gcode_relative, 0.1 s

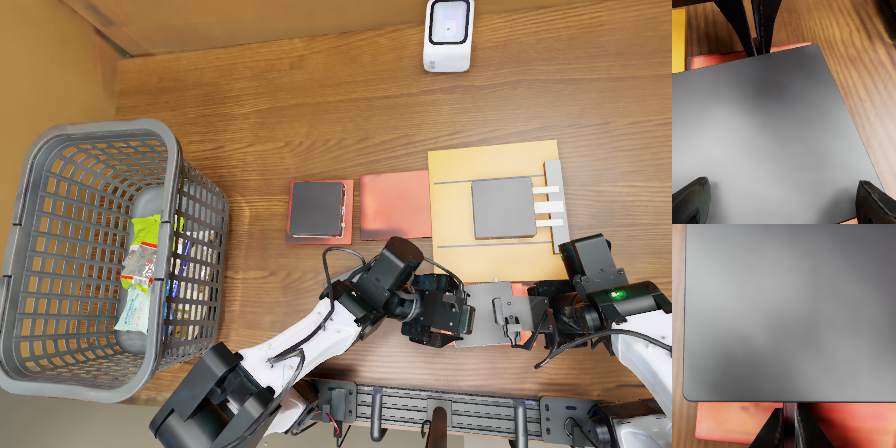R 160 -139 33, -6 41 -91, 99 11 -1, 6. L 158 -26 55, -13 -75 -65, -99 16 1, 68. Camera 145 -11 858, 21 24 -95, 4 -97 -24

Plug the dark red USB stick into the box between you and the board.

T1 G91 G1 X-0.3 Y-1.2 Z0.1 A-0.2 B0.0 C-0.1 S0.0
T2 G91 G1 X0.0 Y0.0 Z0.0 A0.0 B0.0 C0.0 S68.2
